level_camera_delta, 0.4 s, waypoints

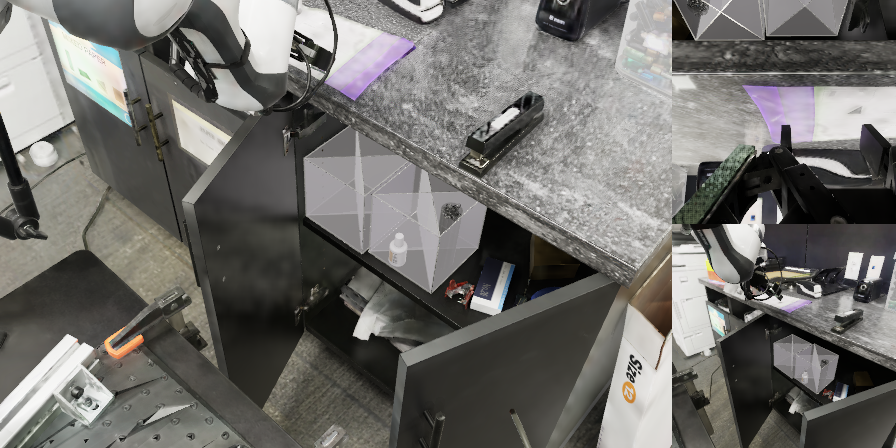R -33 612 904, 47 70 54, -75 0 66, 56. Camera 1052, 0 73 68, 100 0 0

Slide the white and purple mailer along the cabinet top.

R469494563499489501499
